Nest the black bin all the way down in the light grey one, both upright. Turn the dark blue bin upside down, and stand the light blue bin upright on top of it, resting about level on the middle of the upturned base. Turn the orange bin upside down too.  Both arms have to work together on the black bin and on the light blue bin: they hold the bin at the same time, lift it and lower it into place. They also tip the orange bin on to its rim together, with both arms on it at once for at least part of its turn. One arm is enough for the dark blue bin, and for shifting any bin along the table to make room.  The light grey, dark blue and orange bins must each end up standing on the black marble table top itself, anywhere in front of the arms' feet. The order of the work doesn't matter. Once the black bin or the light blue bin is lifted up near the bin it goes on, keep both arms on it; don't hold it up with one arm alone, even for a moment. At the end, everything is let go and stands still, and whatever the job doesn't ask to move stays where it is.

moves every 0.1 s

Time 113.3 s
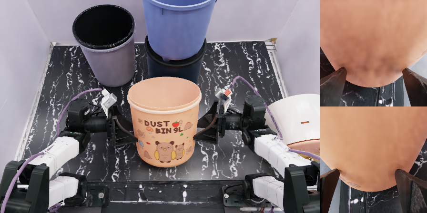C559 R527698345401509509513562577084 L476701344599509507511436424085

R495481487473491505500 L503471492479508494495
R496482487473491505500 L503472494479508494500
R497482487473492505500 L504472494479507494500
R498480487474492505500 L504472495479507495500
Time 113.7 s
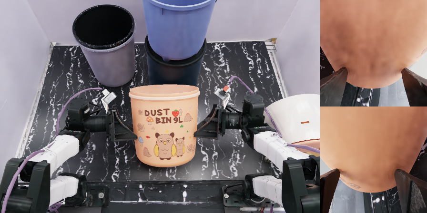C559 R527698345401509508512582555083 L476700342599509506511417446083

R499479489474492505500 L503471496479506495500
R499478490474493505500 L503471497479505495500
R499478492473493505500 L502473497478505495500
R499478493473494505500 L502474498477504495500
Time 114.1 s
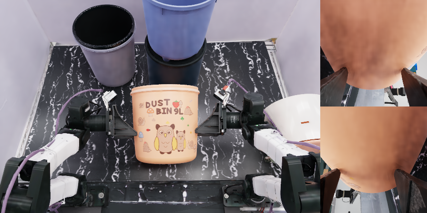C559 R528696344401509507511595529083 L476698341599509506510405471082

R499478495473495505500 L501473501477503495500
R499478496473495504500 L501473503477502495500
R499479497473496504500 L501473504477501495500
R499479498473496503500 L501473506477501496500
